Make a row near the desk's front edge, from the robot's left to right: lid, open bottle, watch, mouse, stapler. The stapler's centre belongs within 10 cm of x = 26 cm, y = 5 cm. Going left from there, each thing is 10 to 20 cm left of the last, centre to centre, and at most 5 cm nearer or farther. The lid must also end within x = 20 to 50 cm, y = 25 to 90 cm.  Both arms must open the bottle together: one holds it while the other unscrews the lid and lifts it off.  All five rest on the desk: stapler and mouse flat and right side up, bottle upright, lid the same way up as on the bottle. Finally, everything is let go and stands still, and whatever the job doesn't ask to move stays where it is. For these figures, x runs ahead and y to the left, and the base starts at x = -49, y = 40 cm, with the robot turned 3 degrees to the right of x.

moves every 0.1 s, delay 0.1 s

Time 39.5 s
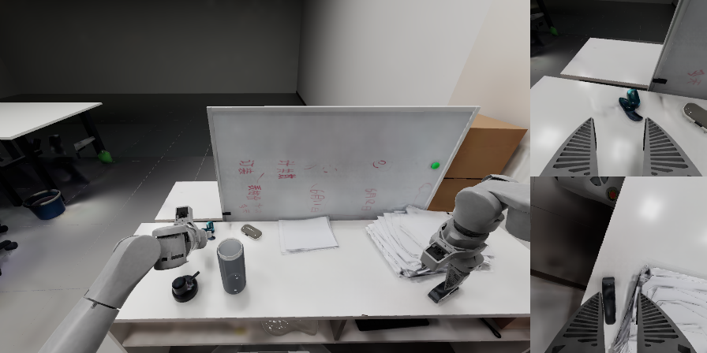C532 R630648343521597513462496592058e633551250 L440650391488571569598497520082e416591256 E500533

R514500504501498495500 L510501522492497499500
R513501502500498496500 L510499520494498499500
R510503500500498497500e498508498 L511498517496499498500
R508500503e497510498 L507499513496499499500
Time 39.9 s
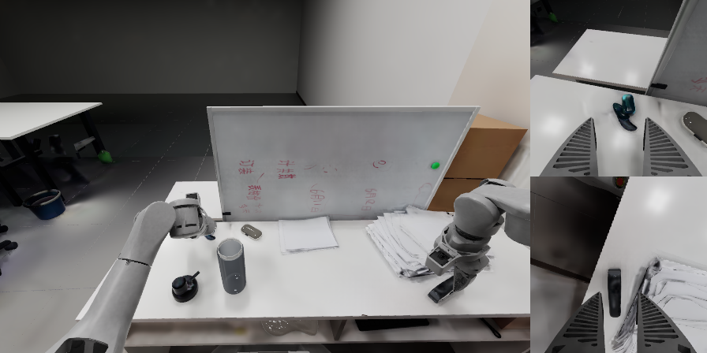C532 R636648344527595514460498592058e633552250 L442651397486577562597499523082e424593268 E500533

R503505498499499500500 L504501510e515499514
R503505499 L503501508e512501508
R503503501 L505503506
R503502502500500499500 L502503506499499500500
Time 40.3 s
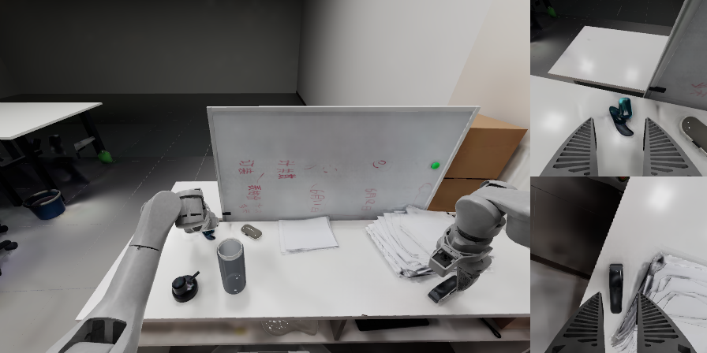C532 R638649344528595514459499591058e632554250 L444651400487579559597498524082e428592274 E500533

R502503501 L501503506
R502501503 L501502506
R503502502 L501501506
R500502502e498507498 L500500505
